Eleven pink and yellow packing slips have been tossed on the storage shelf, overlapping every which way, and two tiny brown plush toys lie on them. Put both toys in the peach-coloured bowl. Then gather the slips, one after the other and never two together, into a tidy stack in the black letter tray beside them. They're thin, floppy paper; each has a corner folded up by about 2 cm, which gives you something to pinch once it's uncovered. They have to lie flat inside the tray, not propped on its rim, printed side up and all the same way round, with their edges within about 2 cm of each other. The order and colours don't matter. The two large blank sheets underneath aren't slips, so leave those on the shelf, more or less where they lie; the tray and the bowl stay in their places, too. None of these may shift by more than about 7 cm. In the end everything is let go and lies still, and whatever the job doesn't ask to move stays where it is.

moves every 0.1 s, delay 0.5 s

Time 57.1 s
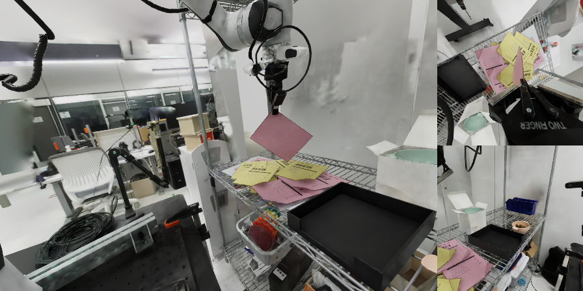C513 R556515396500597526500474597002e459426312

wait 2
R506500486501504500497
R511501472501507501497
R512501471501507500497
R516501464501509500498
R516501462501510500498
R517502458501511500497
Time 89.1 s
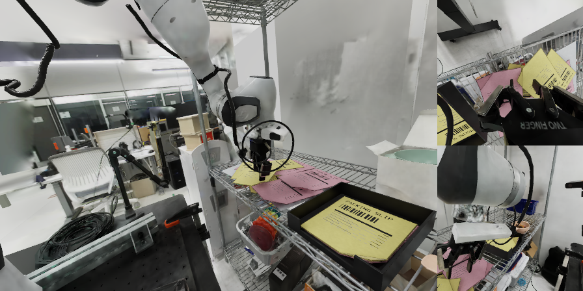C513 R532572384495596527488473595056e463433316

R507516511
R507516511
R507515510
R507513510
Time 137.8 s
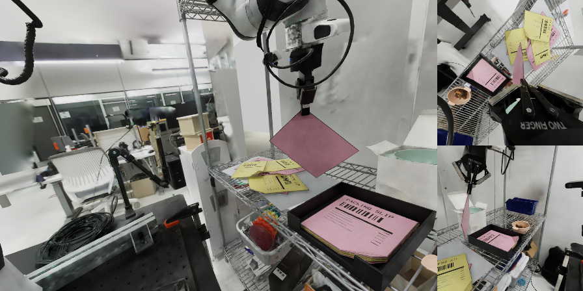C513 R567516361509597523530475592002e454418305

R509516466502499498497
R507521463502499498497
R504525463502499497497
R502529464502499497497
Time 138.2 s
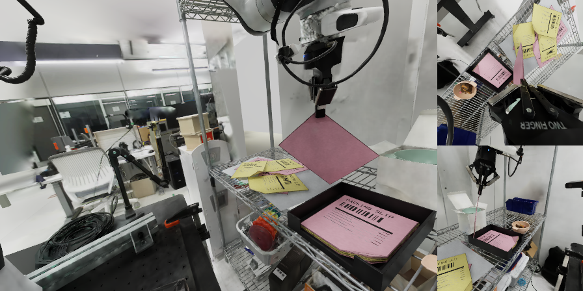C513 R571518348509597522529476593002e455418302

R501521477502499497497
R499523478502499497497
R498525478502499497497
R497530473502499497497
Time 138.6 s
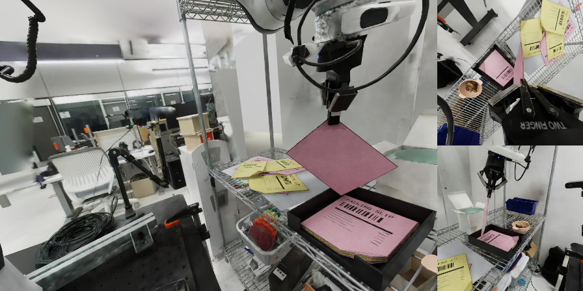C513 R572523338509597522529476593002e456418300

R499523480502500497497
R499526480502500497497
R499530481502500497497
R498536478502499497497
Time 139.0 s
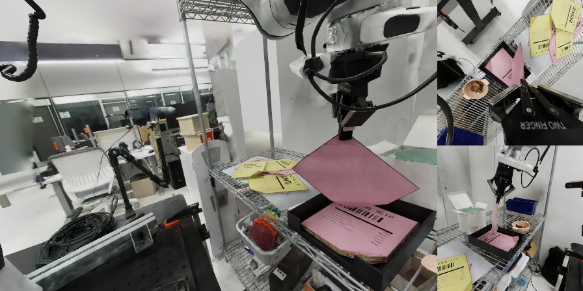C513 R571530329509597522529476593002e457418298

R501529483502499497497
R502533483501500497497
R503536484501500497497
R502542483501500497498
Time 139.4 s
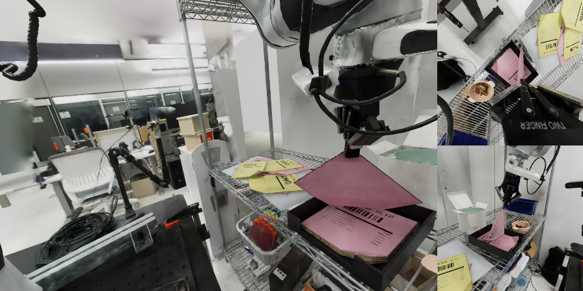C513 R567539321509597523529475593002e458419296

R502548483501500497497
R504549483501500497498
R506544486501500497497
R507539490500500497497
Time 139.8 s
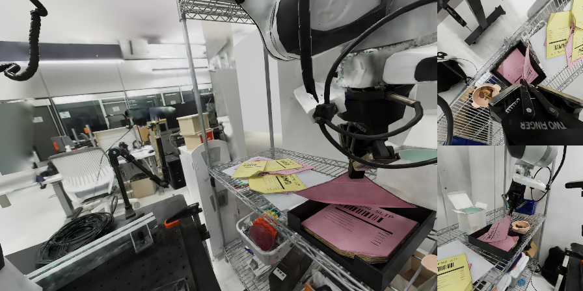C513 R565546315508597524528475593002e460420295

R508534493500500497498
R509529495500500496497
R510523497501500496497
R511520497501500497498
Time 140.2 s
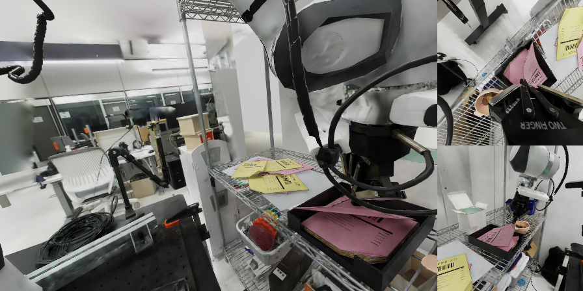C513 R563559310508597524528475592002e464423294

R511518497501500497497
R512516497501500497498
R513516498501500497498
R513516498501500497497
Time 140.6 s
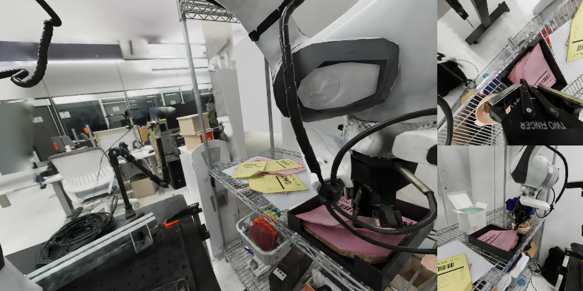C513 R562567308508597524528475593002e468427294

R514516499500500497497
R514516499500501496498
R514514499500501496497
R514511499501500497497
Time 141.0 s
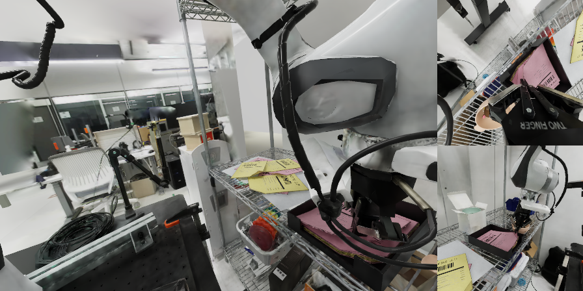C513 R561570308508597524528475593002e470429293

R514509499501500497498
R514507499501500497497
R514506499501501497498
R513506499501501497497
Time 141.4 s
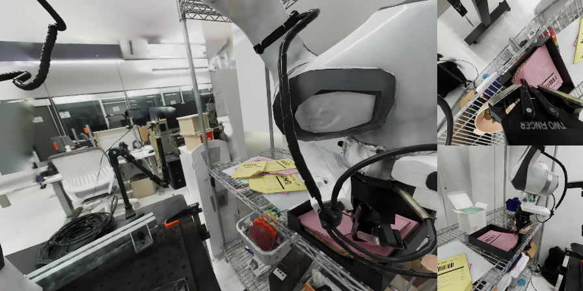C513 R561573308508597524528475593002e471430293

R512506499
R508506499
R505504500
R502501500
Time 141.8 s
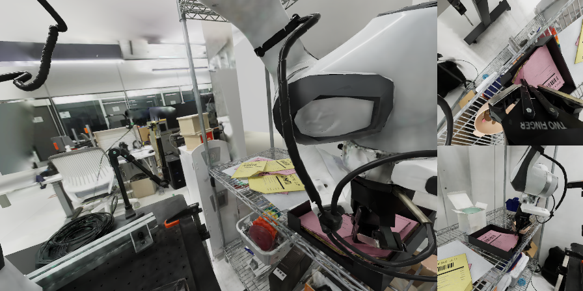C513 R561573308508597524528475593002e471431293

hold
R499497500
R498498500
R498498500
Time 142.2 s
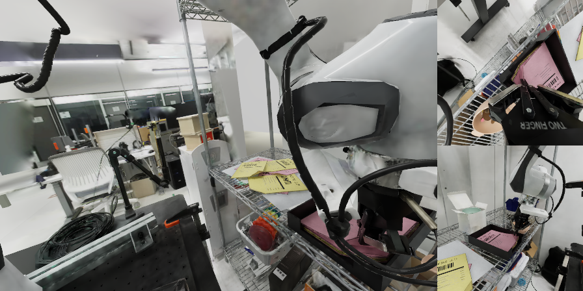C513 R564575307511596525528473592002e473433293

R498498500
R498498500
R498498500
R498498500
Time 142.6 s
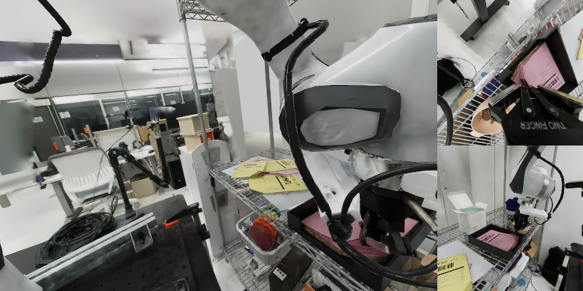C513 R565575307511596525528473592002e473433293

R498498500
R498498500
R498498500
R498498500
R497499500
R497499500
R497500500
R497500500500500500540
R498500500500500500540
R499500500500500500540
R500499500500500500532
R501499500500500500523
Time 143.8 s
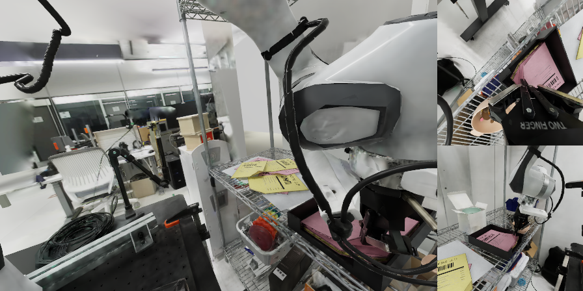C513 R565575307511596525528473592002e473433293

R501499500500500500514
R500500500500500500505
hold
R500483500
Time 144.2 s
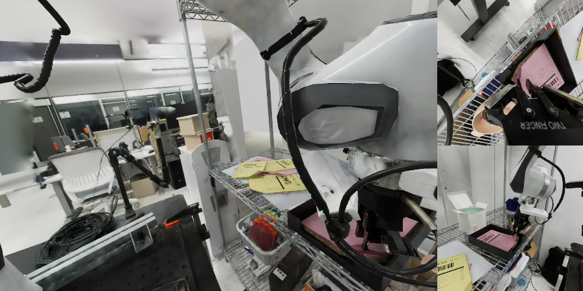C513 R564575307511596525528473592035e473433293

R500466500
R496452512500494501500
R490443522499489502500
R485456534498488502511
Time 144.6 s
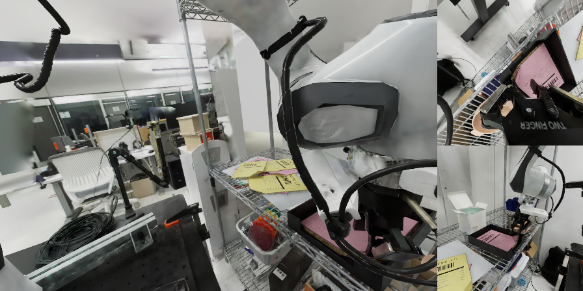C513 R564574307511596525528473592045e472431293

R482472540498489503511
R480489543497490503509
R483499532497492503500
R485503531497492503500
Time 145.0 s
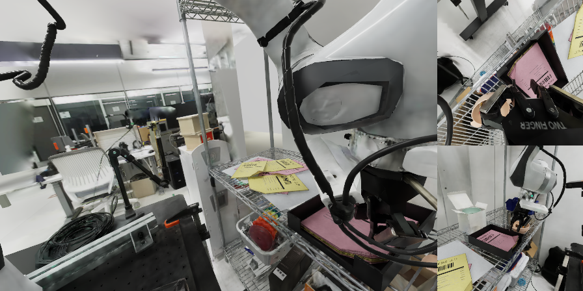C513 R565564310511596526523472593045e469428293

R486502533498492503500
R487501537498491502500
R490500532498493502500
R491500534498492502500
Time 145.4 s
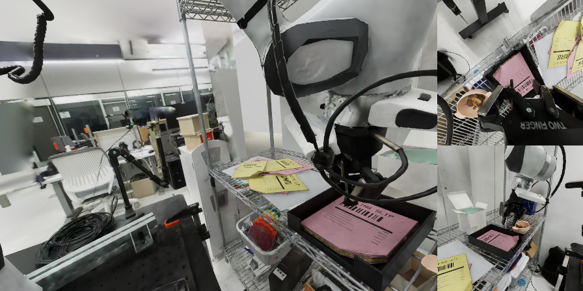C513 R561556324508596528512472595056e463423296

R491500536498492502500
R491500541498491502500
R495500534498493502500
R495501536498493502500
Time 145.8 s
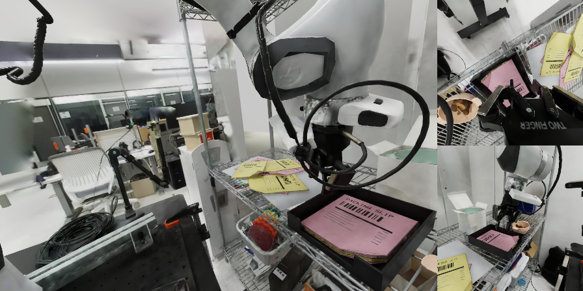C513 R556557336504596528503472596055e462423299

R496503537497492502500
R495504541497491502500
R498506535497493502500
R498508537498493502500
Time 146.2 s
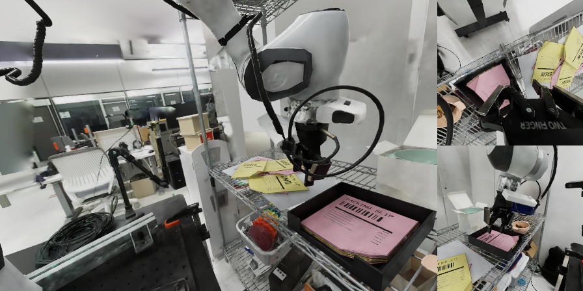C513 R552556346502596528495472596055e461423302

R498509539498493502500
R498510543497491502500
R500509536497493502500
R500510538497493501500
